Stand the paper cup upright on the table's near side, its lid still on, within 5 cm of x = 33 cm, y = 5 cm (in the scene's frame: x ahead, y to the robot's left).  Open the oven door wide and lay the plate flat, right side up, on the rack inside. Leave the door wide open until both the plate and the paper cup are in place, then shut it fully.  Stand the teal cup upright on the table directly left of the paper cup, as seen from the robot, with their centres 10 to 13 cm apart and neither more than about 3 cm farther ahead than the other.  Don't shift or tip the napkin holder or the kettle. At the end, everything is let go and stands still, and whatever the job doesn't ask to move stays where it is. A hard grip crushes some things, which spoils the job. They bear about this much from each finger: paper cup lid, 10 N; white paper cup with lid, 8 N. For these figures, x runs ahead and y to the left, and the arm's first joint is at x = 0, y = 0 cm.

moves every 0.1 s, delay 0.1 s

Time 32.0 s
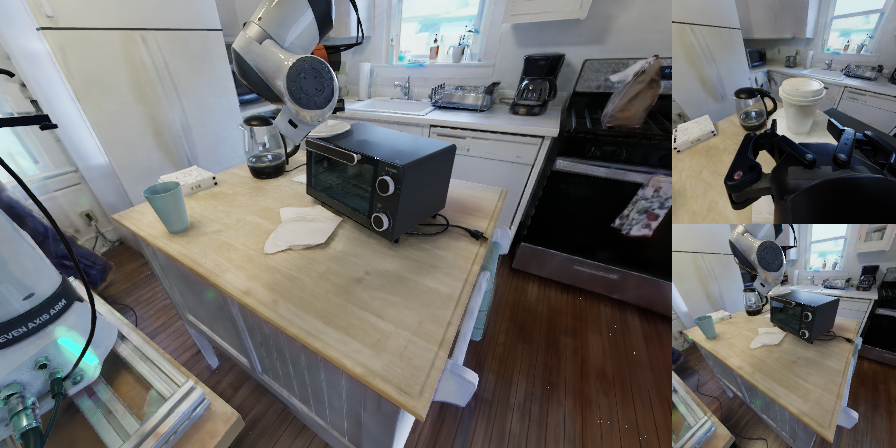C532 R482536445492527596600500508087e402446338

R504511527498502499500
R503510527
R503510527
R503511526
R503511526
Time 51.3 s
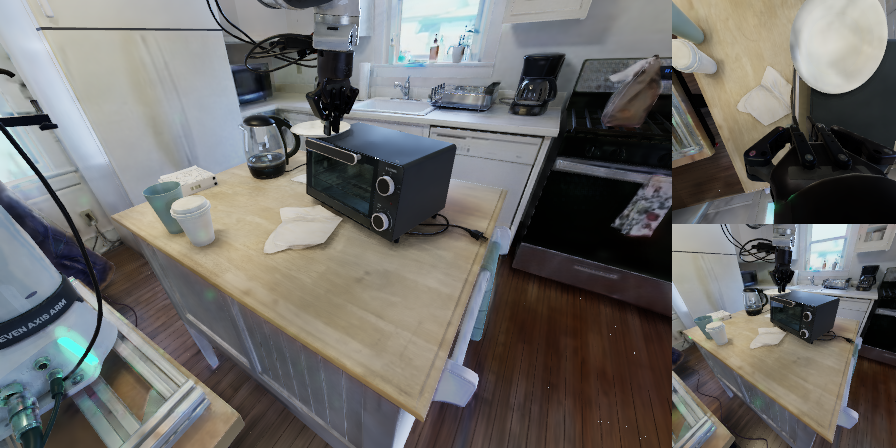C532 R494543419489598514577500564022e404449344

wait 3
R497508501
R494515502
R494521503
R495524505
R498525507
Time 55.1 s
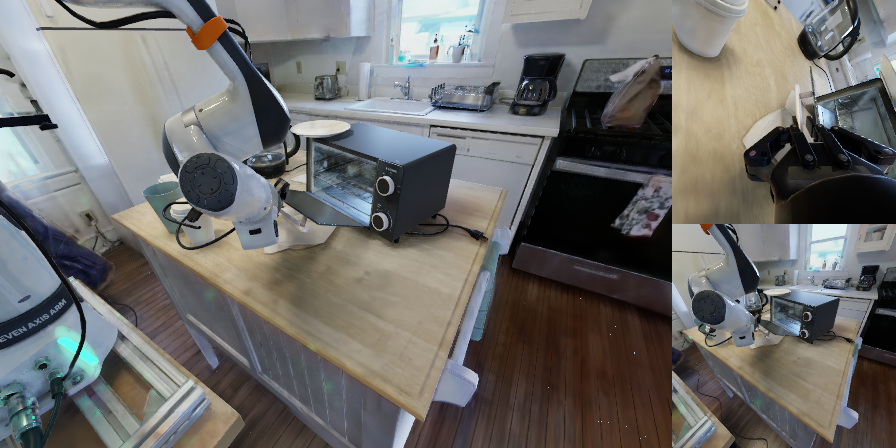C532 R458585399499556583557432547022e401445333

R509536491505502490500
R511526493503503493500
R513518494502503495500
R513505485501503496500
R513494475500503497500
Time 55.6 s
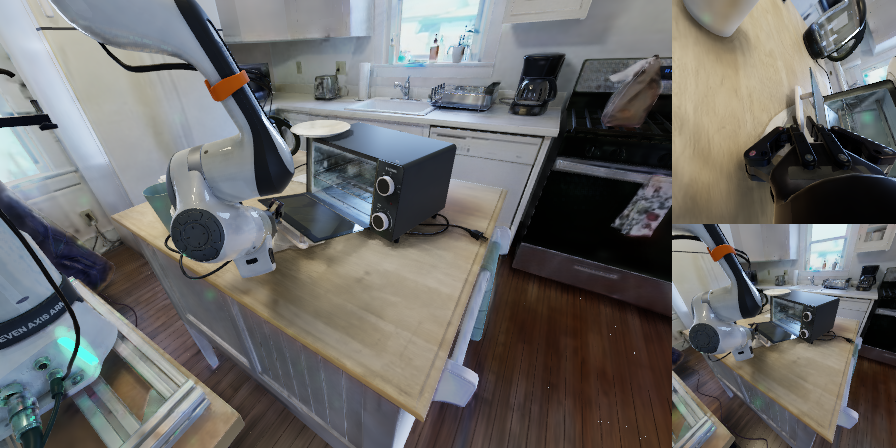C532 R456594397503551586552426543022e409449338

R511483466500503496500
R507473459500502496500
R508455479502503492510
R509443499502503488510
R508436520502502486507
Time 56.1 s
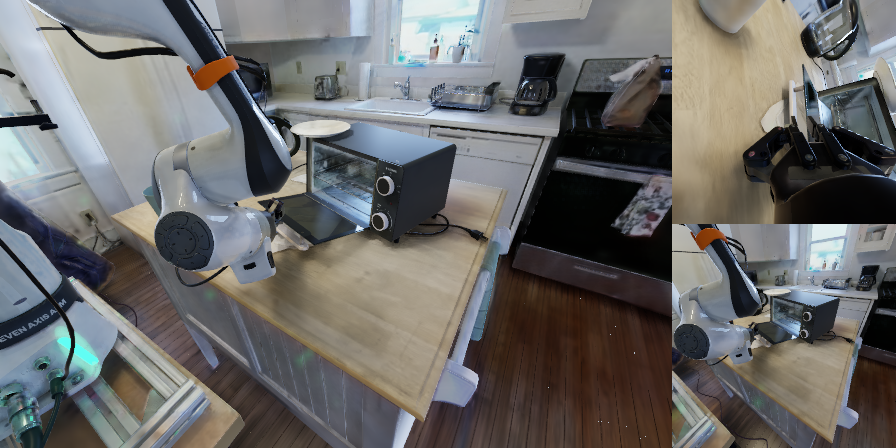C532 R460585390507549587547421540032e403446331

R508434531501502484500
R509435538501503484500
R510438540500503485500
R514443540500504485500
R520446541500504484500
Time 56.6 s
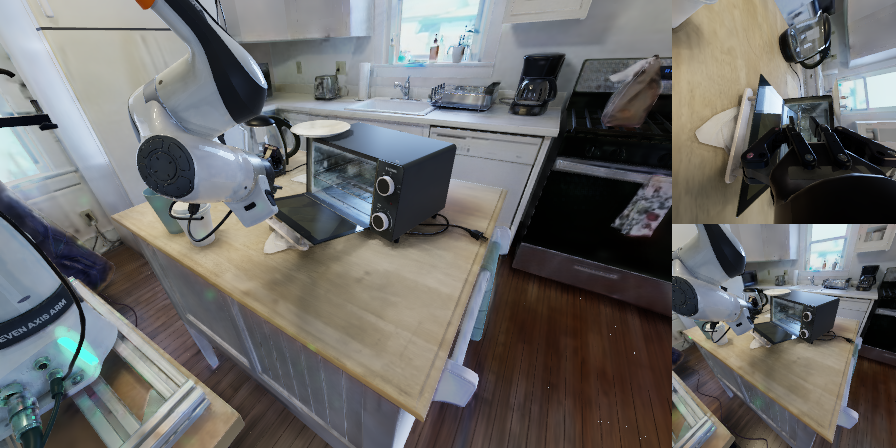C532 R463563404514543589531413537032e387441321

R524459537500504485500
R525473531499503488500
R525486524498503490500
R524495518497504492500
R522501514497504494500
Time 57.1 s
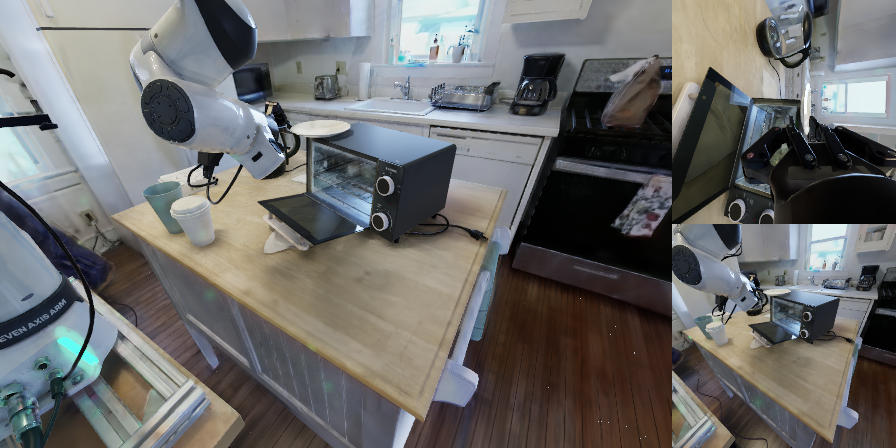C532 R468545419521536591517407533032e381441318

R520505512496503496500
R519508510496503496500
R518508509496503497500
R517509508496504497500
R516509508496504497500
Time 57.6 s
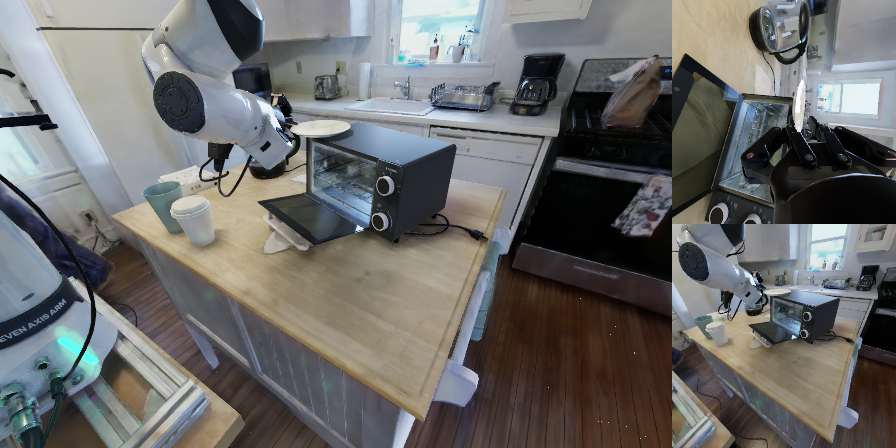C532 R471542423523534591513406532032e383441320

R516509507496503497500
R515509507496503497500
R514510504496503498500
R512511502496503499500
R511512501496503499500
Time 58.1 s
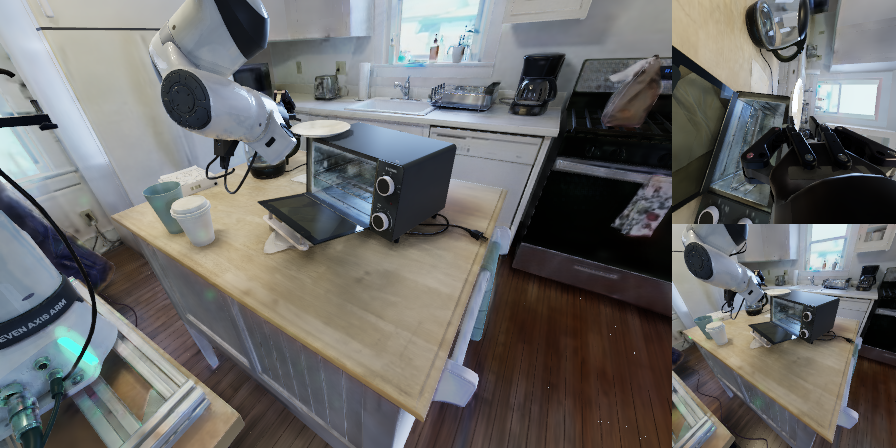C532 R473541426524533591510406531032e384441322

R510512500496504499500
R510512500496504499500
R510512499496503499500
R508510500496502500500
R506507500497502500500
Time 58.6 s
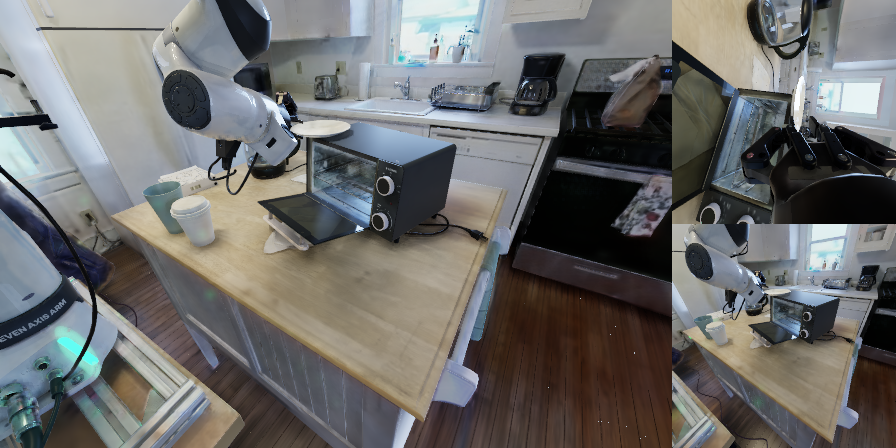C532 R475543426526535590510406534032e385441323

R504504501
hold
hold
R500498499
R499498498
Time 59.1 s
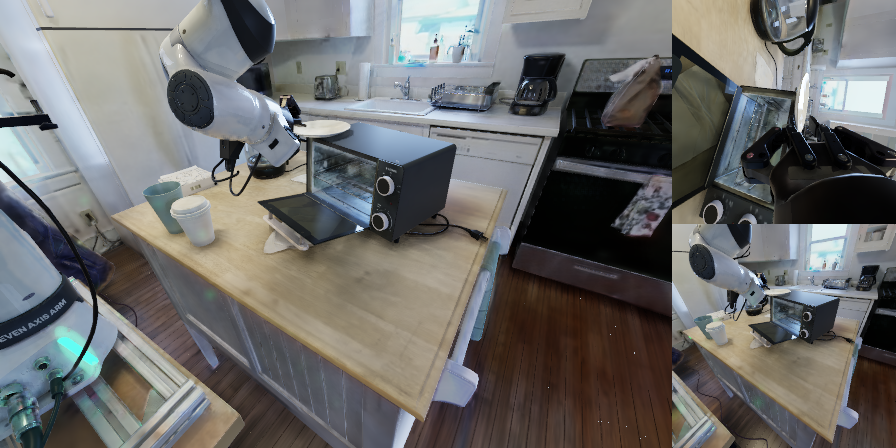C532 R476544426527537589511407535032e386441325

R499498498
R499498498
R499498499
R499498499
R499498499
R499498499
R499498499
R499498499
R499499498
R499499498
R499500498
R499501498
R499501498
R499501499
hold
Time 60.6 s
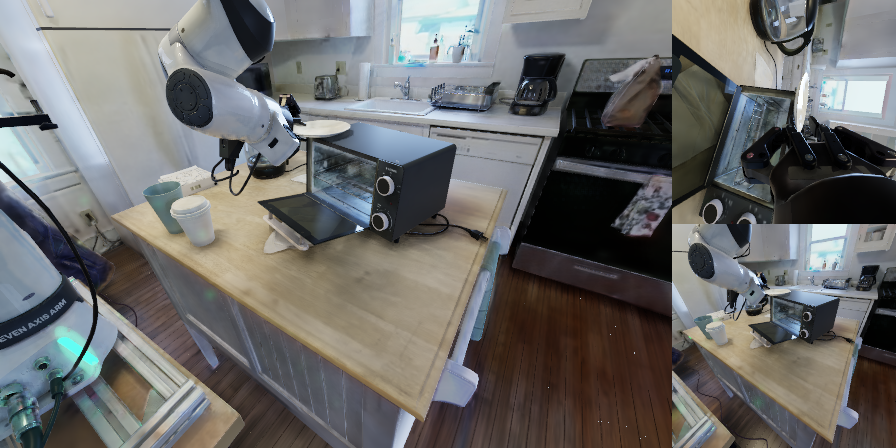C532 R476544426528537589511407535032e386441324

hold
hold
R502504507499500501488
R504509515497500501488
R506513522496500502491
R508516529495500502500
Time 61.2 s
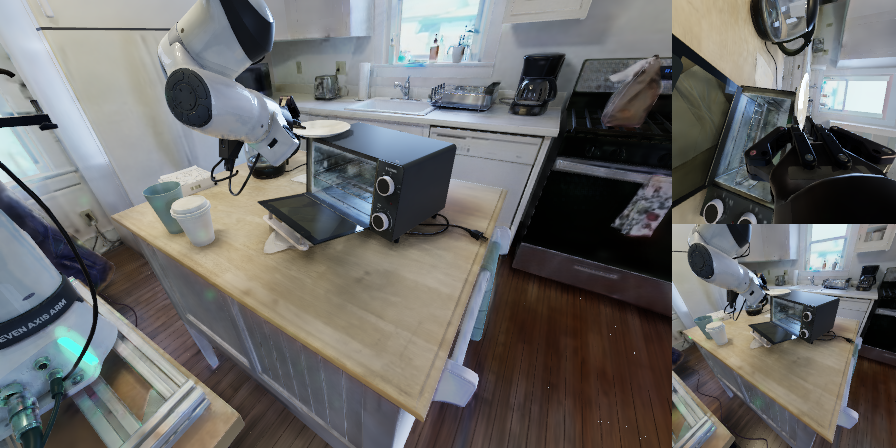C532 R476544426528537589511407536020e386441325

R510515530496500502500
R511514529497500502500
R511512527
R511511525
R511510525
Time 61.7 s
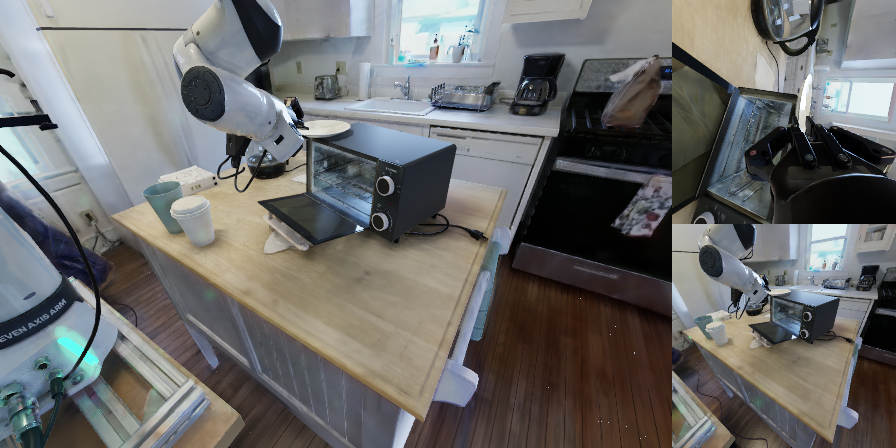C532 R477546433527540588511408538020e390442330

R510510525
R508509520
R507509516
R506508512499500501480
R505507510499501501480
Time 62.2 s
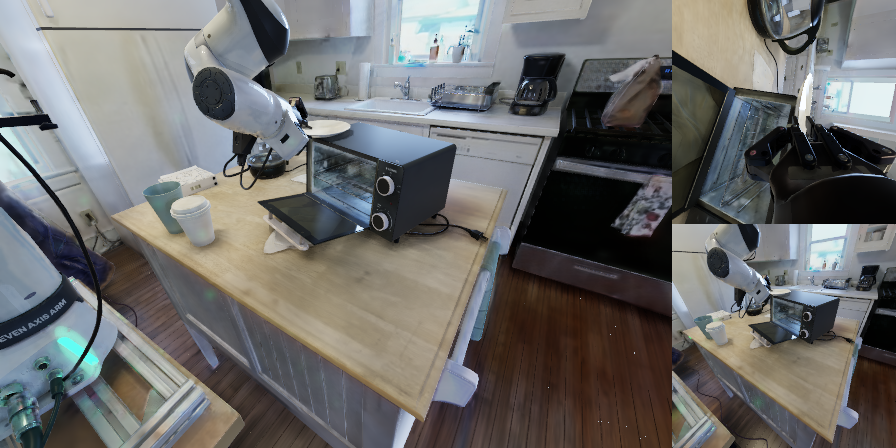C532 R479547437527540588511408538016e392443333

R504506510499501501484
R504505510499500501495
R504505509
R503505506
R502505503
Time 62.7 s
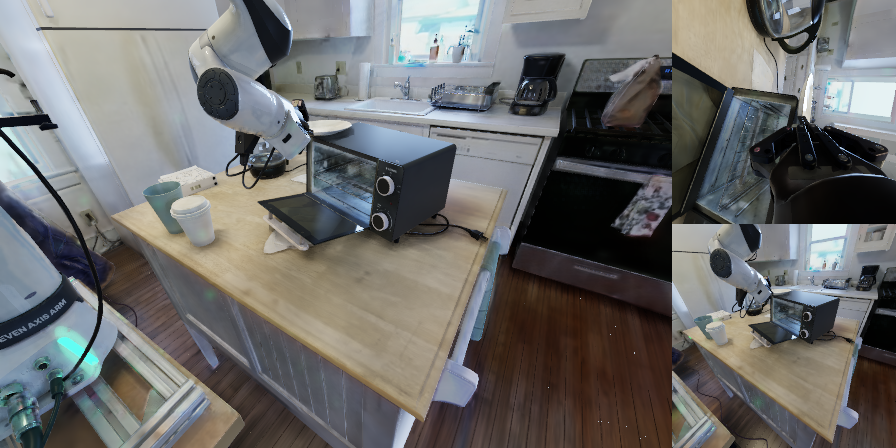C532 R480548439527540588511408539003e393443335

R500504501
R499503499
R498502498
R498502498
R497496494501500500497
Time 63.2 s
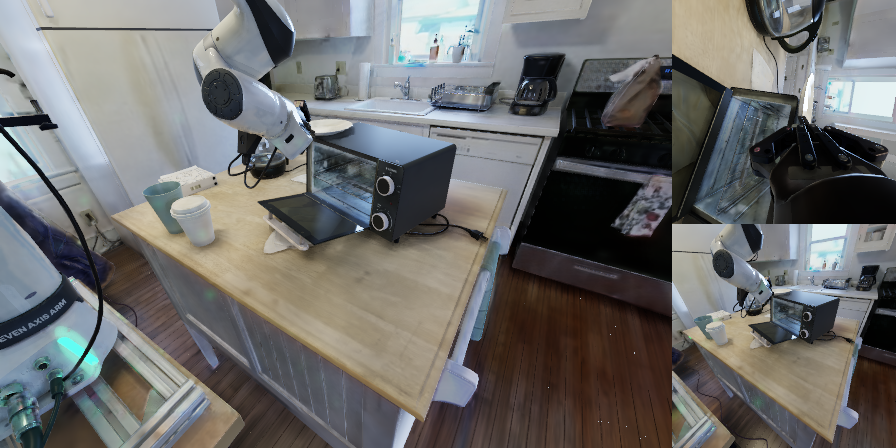C532 R480548440527540588512409539003e394444336

R496491490502500500497
R495485486504500499497
R493480482505500499497
R494480482505500498497
R494481485505500498497
R495482488505499498497
R496484491505499498497
R496484492505499498497
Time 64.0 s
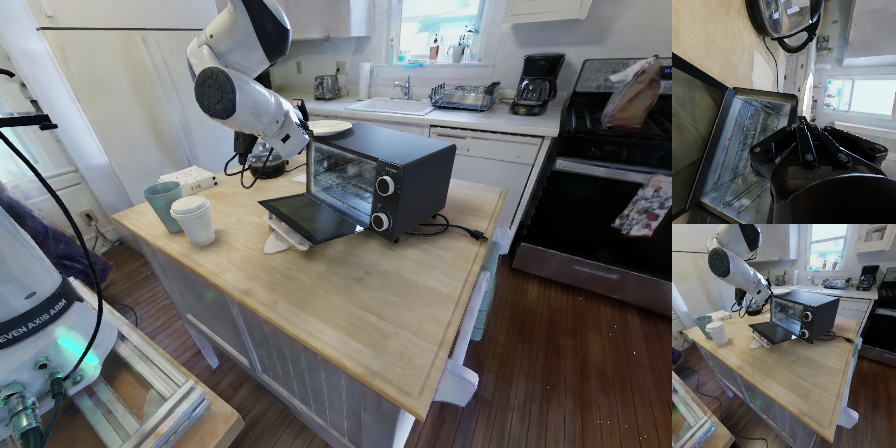C532 R479547437527540587513408538003e392443333

R497484493504499498497
R497485494504499498497
R498486497504499498497
R498489499503499498497
R499494500
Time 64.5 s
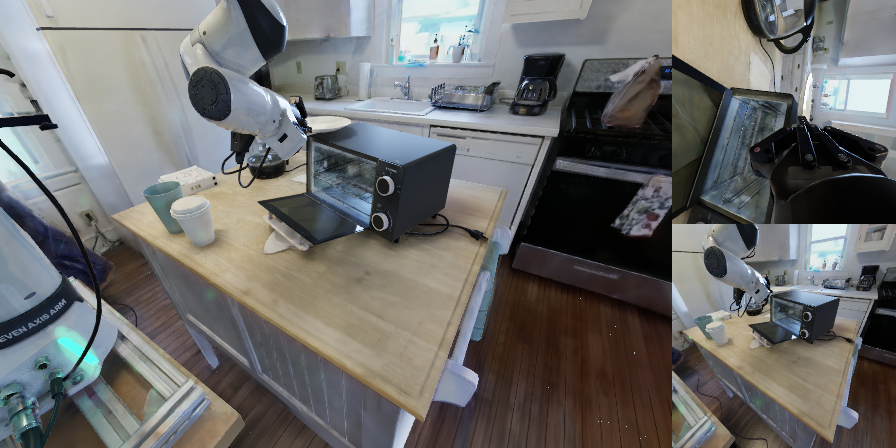C532 R479544435528536589512407534003e391442331

hold
R501502502
R502503502
R502503501
R502503501
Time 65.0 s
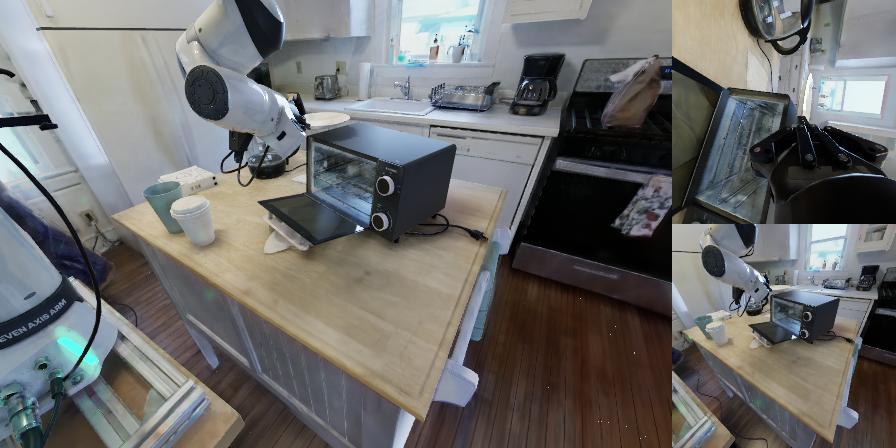C532 R478543435527536589511407534003e390442330

R502503501
R502503501
R502503501
R502502501
R502501502
R502500502
R502499502
R502499502
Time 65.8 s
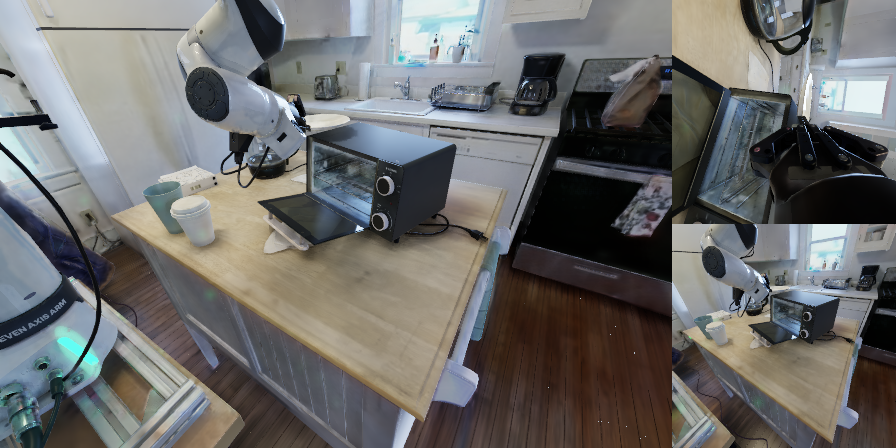C532 R478544435527536589511407534003e390442330

R502499501
hold
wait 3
R493500489
R486500479500499500497
R478500467
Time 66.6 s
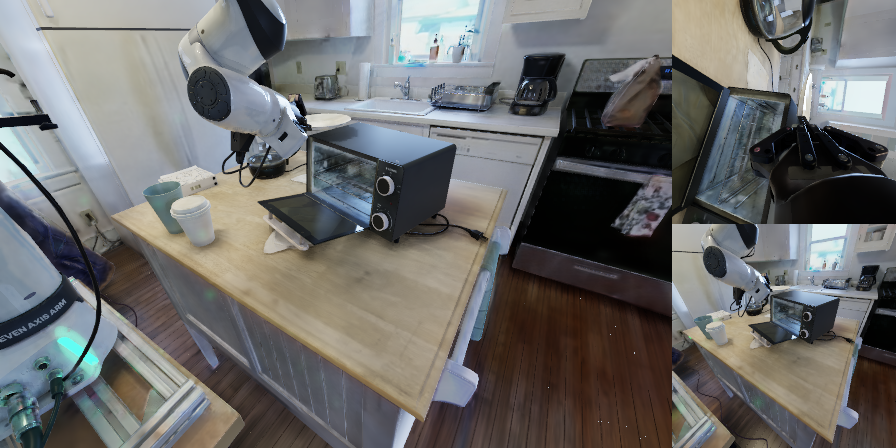C532 R479544435527536589511407535003e389442329

R471497457500498500497
R466493452
R470490462
R468490462503498500497
R467491460503498500497
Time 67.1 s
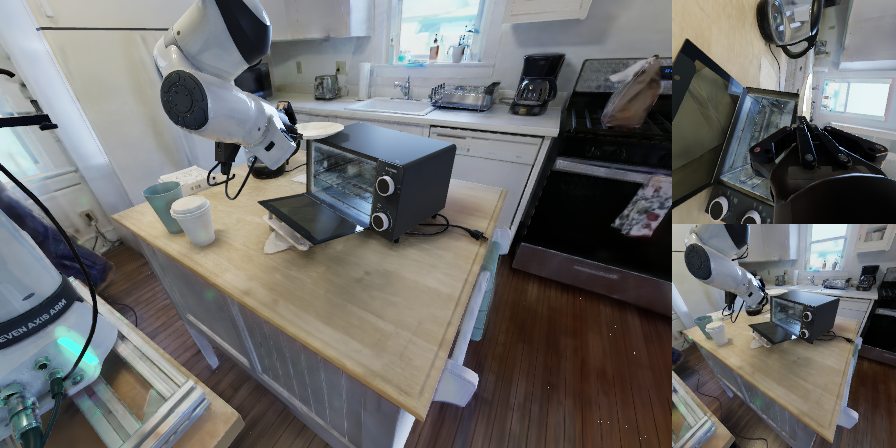C532 R472545422526538589510408537003e384441322

R465494455503498501497
R470494462503499501497
R475501463503499501497
R480508462503499502497
R484517459503499502497
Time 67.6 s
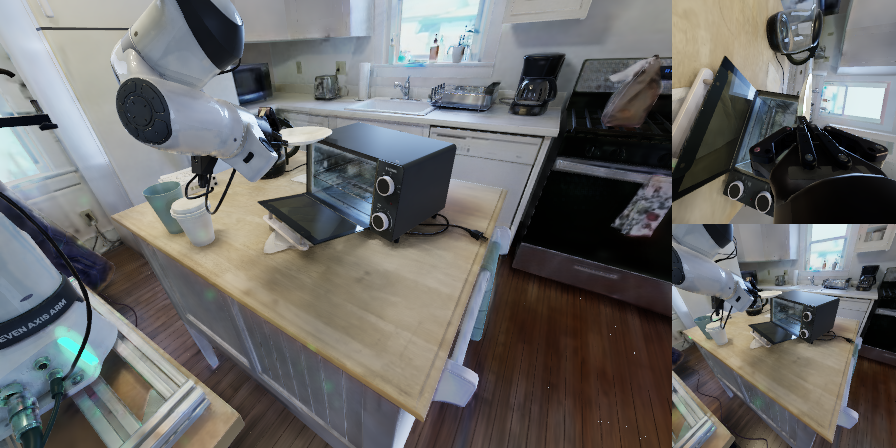C532 R466546410524538589508407537003e377441313

R488514468
R495519473
R501525478
R506533477
R507531482
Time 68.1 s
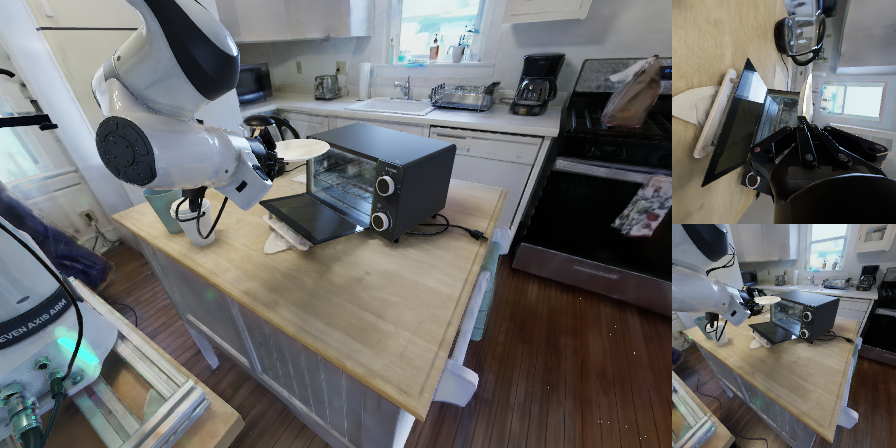C532 R465553399523536590509407535003e378441312

R512536485500501500497
R519537490499502500497
R524538493
R532534504499505500497
R538530514500507501497
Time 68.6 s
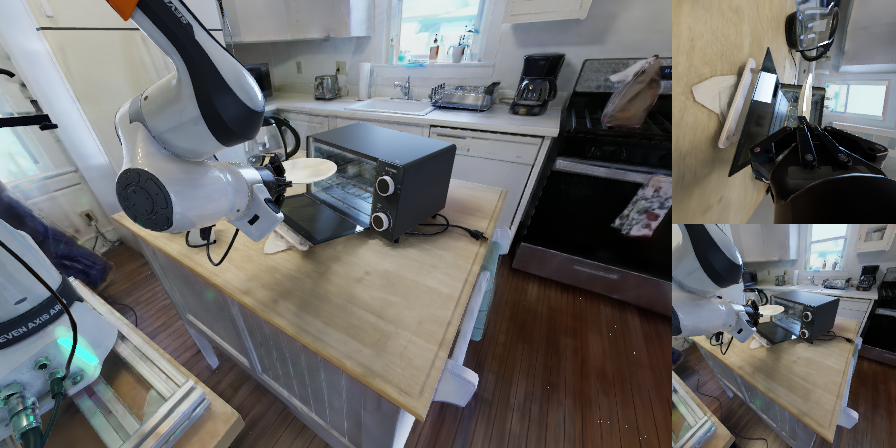C532 R471566394525537590510407535003e391442322

R533523518500506501497
R531517527499506501497
R530513533499507500497
R525509531499507500497
R526510532498507501497
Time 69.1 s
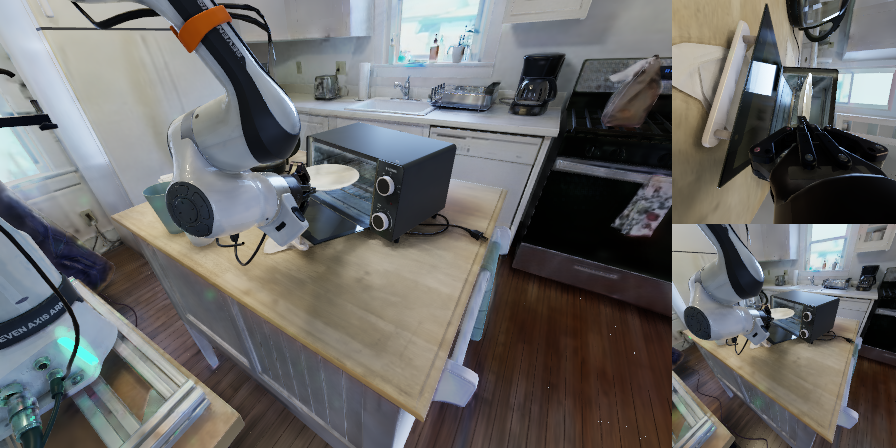C532 R483571400531536588512407534003e402445332

R528510532497508501497
R525509528497508501497
R526509529497507502497
R527510530497507502497
R529510530497507502497
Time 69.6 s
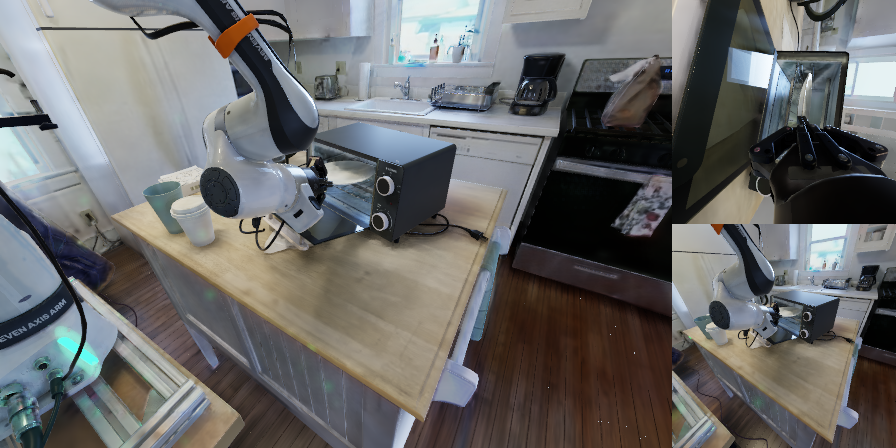C532 R492572411538537585514407534003e407448339

R528510529498507503497
R520509522498505503497
R517509519498504504497
R515507516498504504497
R514505516498505504497
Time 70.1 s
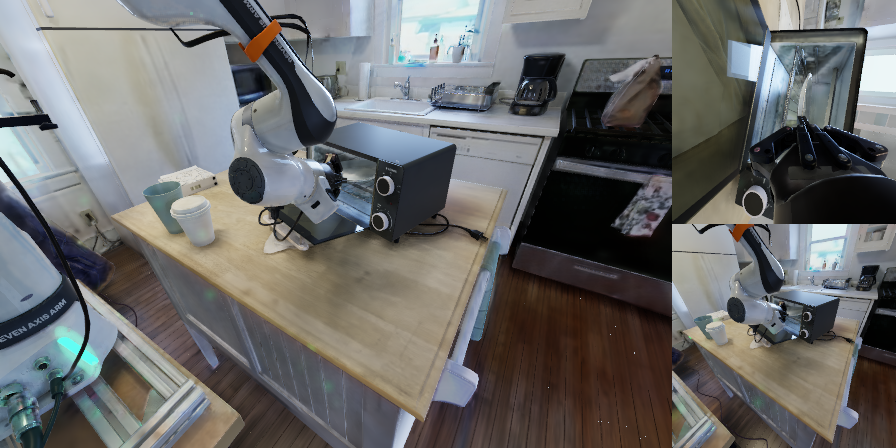C532 R501574419541538583515408535003e411452346

R511504515499504504497
R507504512499504503497
R505506510499504503497
R504507509499504503497
R504507509499503503497
